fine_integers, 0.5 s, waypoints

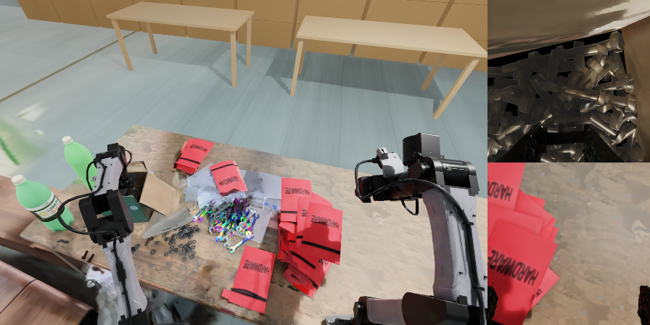R 274 -347 323, 50 2 -87, 1 -100 -1, 94. L 492 508 77, 14 25 -96, 97 -21 9, 30. Camera -123 46 867, 70 -3 -71, -5 -100 0
27390,-34704,32258,-30210,-174,-8021,9400,49151,50825,7662,-23325,-19030,-4095,2968

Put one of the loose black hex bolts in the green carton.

27388,-34695,32265,-30206,-182,-8023,9400,49255,50717,7882,-23389,-19118,-4137,4123
